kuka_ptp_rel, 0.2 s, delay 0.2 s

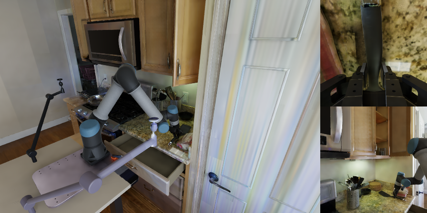R joints -223 -54 111 -157 -80 135, 564 -286 25, 26 1 -97, -4 100 0, 20. Camera -402 -888 790, 71 57 -40, 63 -78 0

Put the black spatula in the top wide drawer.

PTP_REL {A1 -0.73, A2 -3.72, A3 0.80, A4 3.61, A5 0.57, A6 -3.41}
GRIP(0.0)
